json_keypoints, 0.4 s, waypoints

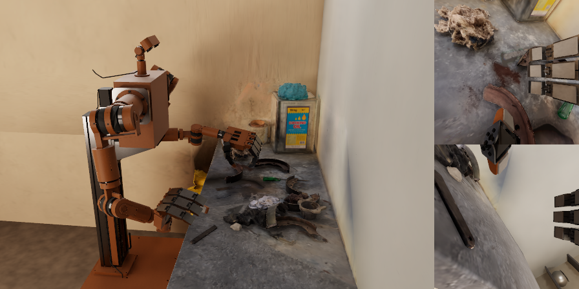R 322 -426 119, 92 -1 -39, 0 100 -2, 114, tips -129 -30 147, -226 -162 111, -204 -195 108, -175 -220 96. L 441 225 60, -17 32 -93, 83 56 4, 66, tips -134 54 133, -158 129 129, -134 158 128, -109 182 116. Camera 511 -1715 871, -9 93 -34, 99 10 0
{"right": {"points": [211.2, -425.1, 165.4, 321.5, -493.4, 120.0, 322.0, -359.4, 117.4], "thumb": [-128.8, -30.0, 147.3], "index": [-226.5, -162.3, 111.0], "middle": [-204.0, -195.1, 107.8], "ring": [-175.1, -220.2, 96.0]}, "left": {"points": [461.6, 187.1, 171.9, 476.7, 249.3, 61.7, 405.0, 201.4, 58.5], "thumb": [-133.8, 53.5, 133.5], "index": [-158.1, 128.9, 129.0], "middle": [-134.4, 157.5, 128.0], "ring": [-109.1, 182.3, 116.5]}}

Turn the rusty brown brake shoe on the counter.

{"right": {"points": [211.2, -424.2, 163.4, 321.5, -492.4, 117.9, 322.0, -358.4, 115.5], "thumb": [-128.9, -29.9, 147.3], "index": [-226.3, -162.2, 111.1], "middle": [-203.9, -195.0, 107.9], "ring": [-174.9, -220.1, 96.1]}, "left": {"points": [460.9, 188.7, 154.1, 472.6, 251.8, 44.1, 402.7, 202.9, 41.8], "middle": [-135.1, 158.2, 127.8], "ring": [-109.3, 182.6, 116.4]}}
